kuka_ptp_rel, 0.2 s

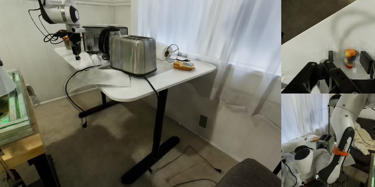R joints 26 36 16 -117 -22 150 92, 422 399 11, -1 -2 -100, 53 85 -2, 51. Camera 105 -653 279, 58 67 -47, 77 -64 3

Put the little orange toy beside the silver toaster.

PTP_REL {A1 -0.19, A2 -0.52, A3 0.20, A4 -0.22, A5 0.18, A6 -0.18, A7 -0.16}
GRIP(46.8)
